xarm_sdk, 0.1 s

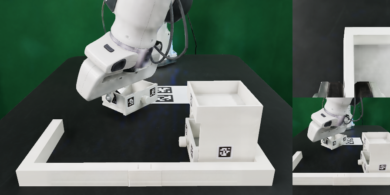R 440 -98 59, -30 -32 -90, -74 67 1, 5. Camera 1018 -33 296, -92 1 -39, 2 100 -2
arm.set_servo_cartesian([439.7, -98.1, 59.5, 179.5, -26.0, -132.2])
arm.set_gripper_position(48)

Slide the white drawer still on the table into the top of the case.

arm.set_servo_cartesian([432.5, -95.2, 63.5, 179.9, -24.9, -146.9])
arm.set_gripper_position(0)
